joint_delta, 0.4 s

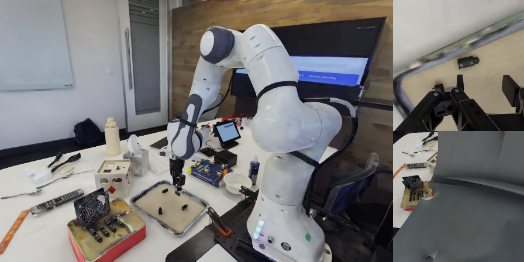R joints -16 43 7 -129 -28 168 -58, 484 -36 68, -3 -2 -100, -96 27 3, 52. Camera -131 487 664, 65 -68 -35, -70 -71 6

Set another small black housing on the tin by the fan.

R478538507527464522430501
